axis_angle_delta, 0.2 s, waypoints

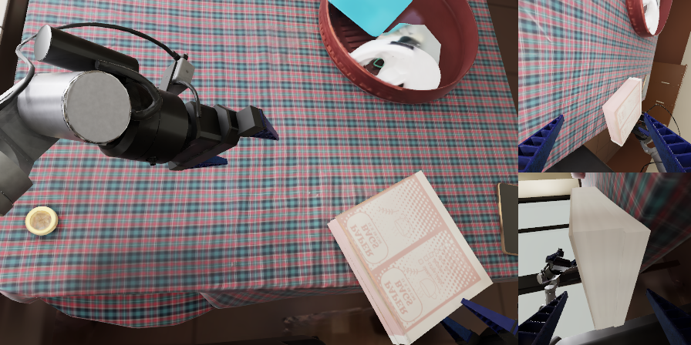R 100 -285 31, 70 69 -20, -19 -10 -98, 103. L 361 93 141, 13 -76 -64, 11 -63 77, 103. Camera 150 200 711, 28 -20 -94, -6 -98 19

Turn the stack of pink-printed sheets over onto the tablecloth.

right position: 1.9 2.2 -0.4; rotation: 0.55 0.38 0.74 0.6
left rotation: 0.69 0.60 0.41 0.1
